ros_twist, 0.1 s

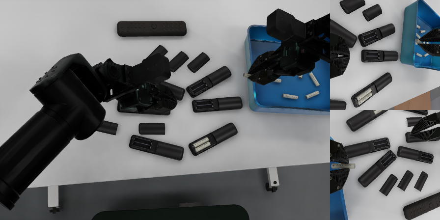R 506 -138 105, 6 36 -93, 97 -22 -2, 10. L 454 63 53, 5 -73 -69, -100 -7 0, 0. Camera 161 220 872, 31 -16 -94, -6 -99 14

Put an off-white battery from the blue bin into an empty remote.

right_twist: {linear: {x: -0.083, y: 0.218, z: -0.114}, angular: {x: 0.09, y: -0.06, z: 0.53}}
right_gripper: {position: 0.002}
left_twist: {linear: {x: -0.006, y: 0.002, z: -0.001}, angular: {x: 0.00, y: 0.00, z: 0.00}}
left_gripper: {position: 0.000}
